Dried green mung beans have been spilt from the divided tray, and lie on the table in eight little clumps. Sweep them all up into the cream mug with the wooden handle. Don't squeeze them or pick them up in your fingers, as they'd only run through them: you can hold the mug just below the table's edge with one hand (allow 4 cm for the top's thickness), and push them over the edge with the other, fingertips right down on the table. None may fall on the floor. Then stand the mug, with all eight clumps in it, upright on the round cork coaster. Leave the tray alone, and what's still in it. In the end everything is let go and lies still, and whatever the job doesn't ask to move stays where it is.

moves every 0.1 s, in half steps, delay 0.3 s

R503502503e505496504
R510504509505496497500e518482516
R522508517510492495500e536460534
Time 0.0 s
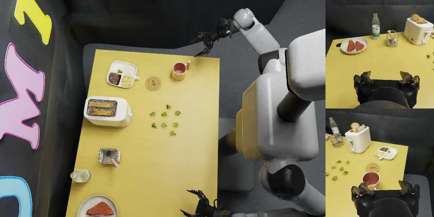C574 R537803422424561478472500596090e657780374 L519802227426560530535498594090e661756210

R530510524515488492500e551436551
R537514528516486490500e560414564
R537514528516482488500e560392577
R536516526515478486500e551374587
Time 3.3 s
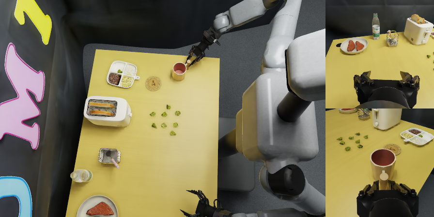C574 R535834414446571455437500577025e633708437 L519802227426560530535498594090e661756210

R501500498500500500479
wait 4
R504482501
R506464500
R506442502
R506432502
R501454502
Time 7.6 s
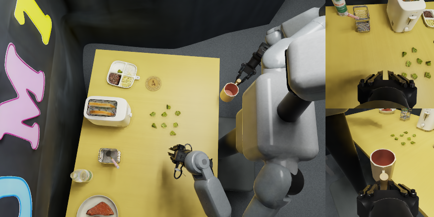C574 R603824377454571447425500566022e675687402 L504811285461589525530487594017e564761184

R506558466 L520516558500500487500
R495560469e522568490 L520516556499500489500e448506547
R492560470e520570489 L519516556499500489500e444496546
R488564469 L520518558497500489500
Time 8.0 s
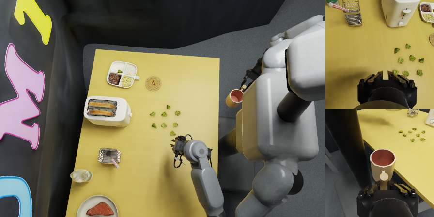C574 R611830370456572446423501564022e680692397 L508814297468591525529485595017e554765192

R488562469 L519518556497500489500
R488560471 L520520556497500489500e453496551
R490564470 L519522556497498489500e449486549
R490562472 L517518553499500489500
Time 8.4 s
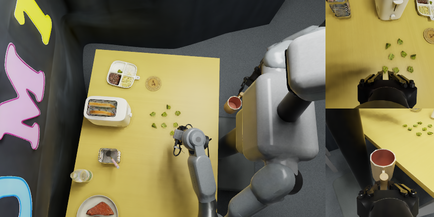C574 R610843364456572446423501564022e683706395 L513818309476594524527483595017e545767203

R488562469 L520524552499500489500
R488566469 L519528554497498489500e465492552
R490562470 L522530551497500489500e461482547
R481556467 L515532548498500491500
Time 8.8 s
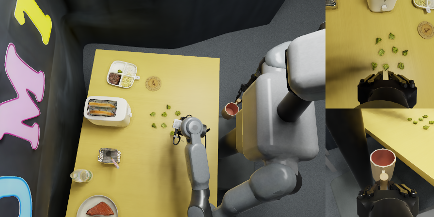C574 R609855358456572446423501564022e684719393 L517821320483596523526481595017e537767214

R471554464 L520540550498498491500
R470540468 L519534541498498491500e475488541
R466522473 L518534531498500493500e470476531
R467510477 L504530522
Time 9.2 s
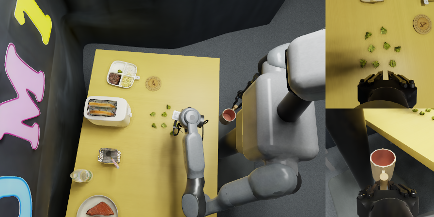C574 R607868352456572446423501564022e684731390 L522827331490597523524480595017e532766224

R467502477 L512530522499500496500
R477500480 L509524517e480480519
R480500483 L505518510e473470515
R481498486e504512480 L498512506498500499500
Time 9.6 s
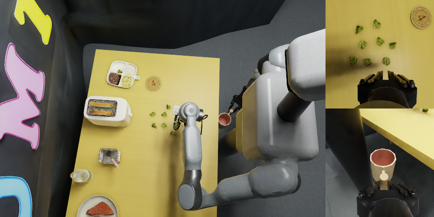C574 R601872348455572447424501565022e683738388 L525833338494597522523480595017e528764230

R483496488e505512476 L502510507
R483498493 L502508507e484480512
R485498493 L503508505e480474511
R488498492 L498506501
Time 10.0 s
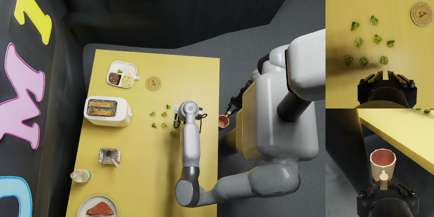C574 R598872345456572446423501564022e682741386 L526837340496597522522479595017e525761233

R488498490 L501508502
R490498491 L503506505
R492498493e503506484 L501506504499500498500e486482510
R495498494e505504485 L501504502e487482509
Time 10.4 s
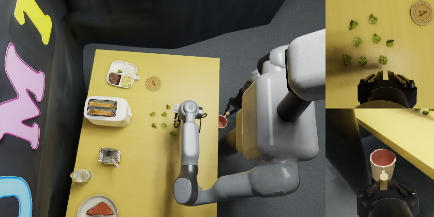C574 R596872344455572446424501565022e683742384 L527838341496598522522479595017e523758234

R494498498 L494500500
R496498499
hold
hold
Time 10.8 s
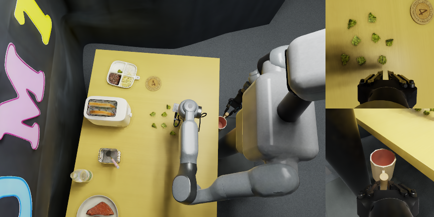C574 R595872343455572446424501565022e683743382 L527839342498598521522480595017e522757236

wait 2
L472510504504502493500
L447518509506506487500
L441516503505502491500
L449512503
L461512505
L460510507
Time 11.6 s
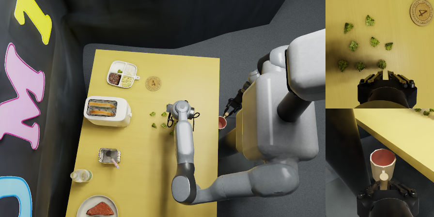C574 R594872343455571446424501565022e683743382 L522841343504597524524476594017e521756236

L471508506
L482512503e504510507
L493516502
L504518501
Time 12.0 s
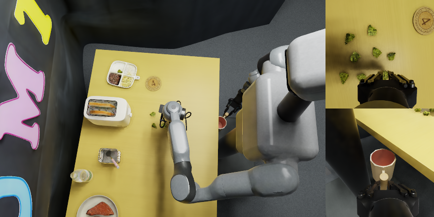C574 R594872343455571446424501565022e683743382 L514843344505597525523475594017e521755237

L504512501
L502512499
L502512501
L502510499
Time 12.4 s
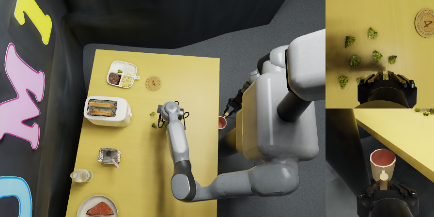C574 R594872343455571446424501565022e683743382 L512846345504597525523475594017e521757238

L502510501
L502512501e496494505
L504510499e494492505
L501504498
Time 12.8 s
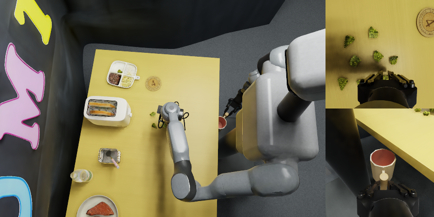C574 R594872343455571446424501565022e683743382 L512847345504597525523475594017e522757238

L501504498
L501504498
L501504498
L501504498
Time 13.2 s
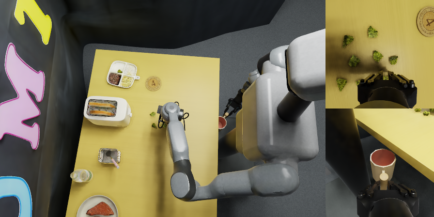C574 R594872343455571446424501565022e683743382 L513848345505597525524474594016e521756239

L501504498
L501504498
L501504496
L501504496
L501504498
L501504498
L501504496
L501504496
L506500495
L510498495
L525498493
L538500493
L557500492499502496500
L568498489498502493500
L572498489496504493500
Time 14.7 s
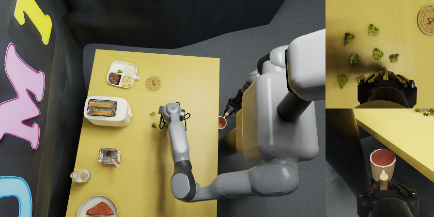C574 R594872343455571446424501565022e683743382 L515848344504597525523475594016e521757238

L572500489497504491500
L571498488497502491500e522530490
L569498485496502493500e524532489
L572498490498502491500
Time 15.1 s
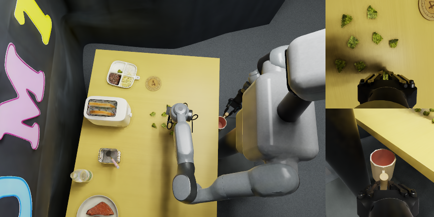C574 R594872343455571446424501565022e683743382 L527848342508597523523476594016e523759236

L570498490498504491500
L569498487497504491500
L571498488497502491500
L571498488498502491500
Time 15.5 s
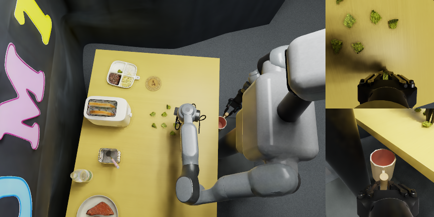C574 R594872343455571446424501565022e683743382 L541849339514597520523477595016e527764234

L571498486498504491500
L569498487496504493500
L569498487496502493500
L572498489497502491500
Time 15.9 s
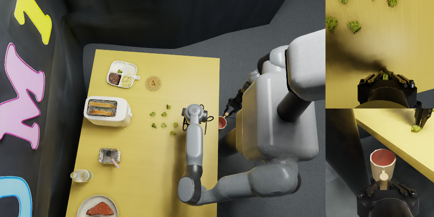C574 R594872343455571446424501565022e683743382 L553849338520596519522477595016e529766234

L571498486497504491500
L569498487497504491500
L571498486497502491500
L562498488498502493500
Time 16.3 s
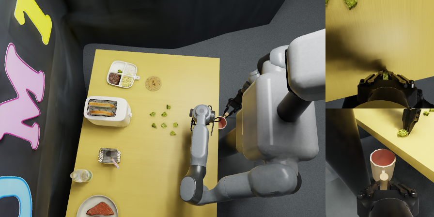C574 R594872343455571446424501565022e683743382 L566849335525596516522479595016e531769234

L553498489497502495500
L529494494
L513488498
L475474501502500501500e480478496
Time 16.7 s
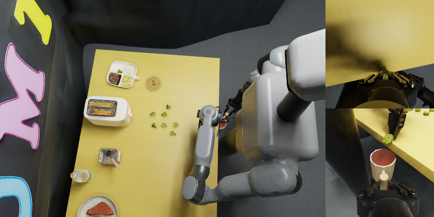C574 R594872343455571446424501565022e683743382 L578849333530594513522480595016e533771234

L446464505503496503500e471466491
L444470506503496505500
L448482501502492507500
L437492495501488511500
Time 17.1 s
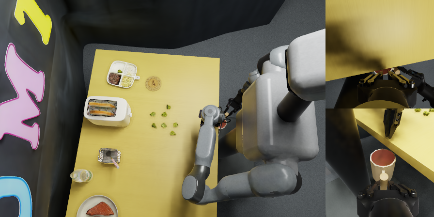C574 R594872343455571446424501565022e683743382 L578846332531594512522480596016e533771234

L425494494502486513500
L426494494502486513500
L425494494502484513500
L426494496502484513500
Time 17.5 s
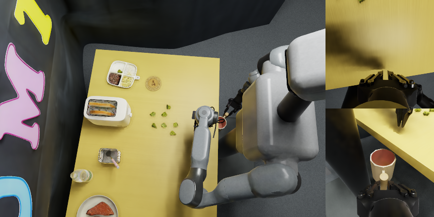C574 R594872343455571446424501565022e683743382 L565844331524596515516481597016e529766231

L426494496502486513500
L424494496502486513500
L423494493502484513500
L425494494502484513500
